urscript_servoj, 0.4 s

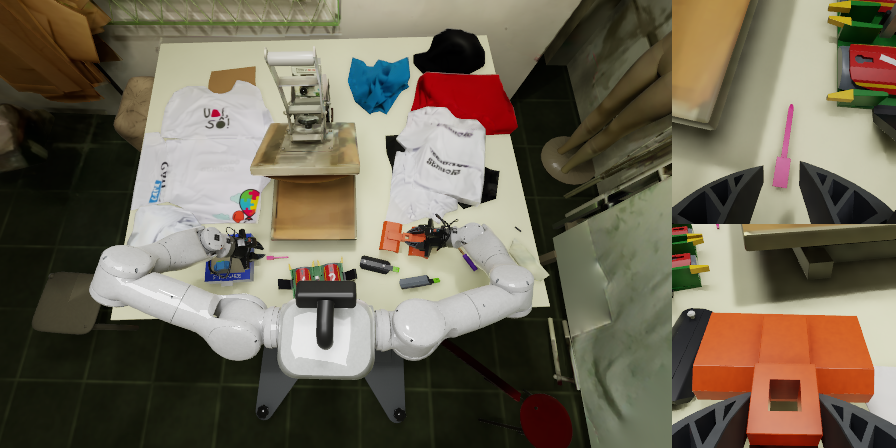R joints -21 -19 -29 -72 57 -35 52, 349 -293 88, 14 81 -57, 99 -17 1, 32. L joints -49 -29 102 -112 -54 -9 -23, 279 273 116, 11 -50 -86, -97 -24 2, 31. Camera -15 -31 1343, 32 2 -95, 2 -100 -1
servoj([-0.3655, -0.3281, -0.5094, -1.2506, 0.9939, -0.6049, 0.9082]) # right
rq_move(164) # right
servoj([-0.8554, -0.4982, 1.7770, -1.9563, -0.9491, -0.1527, -0.4071]) # left
rq_move(168) # left

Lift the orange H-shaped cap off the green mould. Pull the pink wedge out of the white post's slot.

servoj([-0.4972, -0.3406, -0.4320, -1.1386, 0.9991, -0.6571, 0.9116]) # right
rq_move(255) # right
rq_move(164) # left
